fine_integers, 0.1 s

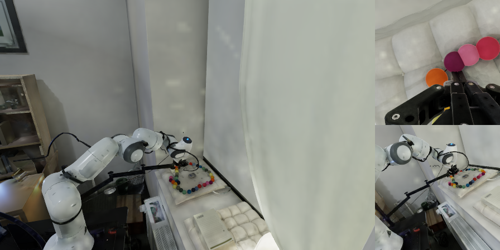R 598 529 68, -10 41 -91, 97 -18 -19, 1. Camera 392 -695 896, 21 92 -34, 98 -22 0
59791,52945,6774,-21387,-17072,-2540,133

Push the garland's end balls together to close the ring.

59464,53978,6862,-21388,-17062,-2544,167
